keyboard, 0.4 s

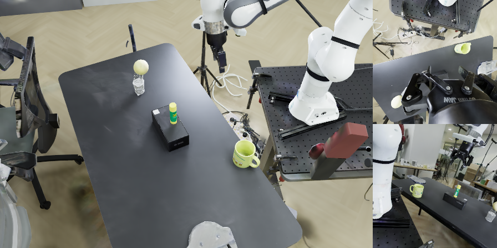R 132 867 970, 15 98 -11, 19 -14 -97, 83. Camera 1206, 0 79 61, 100 0 0

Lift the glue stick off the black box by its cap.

> a86 f44 s32 i4 e4 j4
